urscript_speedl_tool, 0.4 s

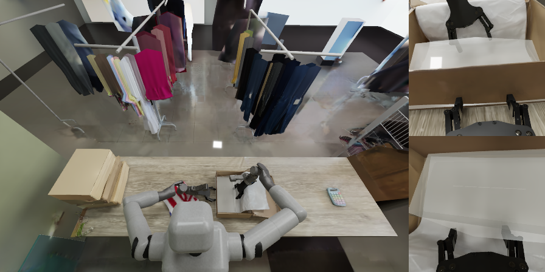R 246 1169 395, -47 83 -29, -11 27 96, 72. L 89 1175 386, 93 38 -2, -2 0 -100, 72. Camera 1214, 1 78 63, 100 -1 0

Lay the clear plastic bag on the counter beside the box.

speedl(in_tool([0.042, -0.010, -0.021, 0.06, 0.53, 0.26]), a=5) # right
rq_move(2) # right
speedl(in_tool([0.000, 0.000, 0.000, 0.00, 0.00, 0.00]), a=5) # left
rq_move(2) # left
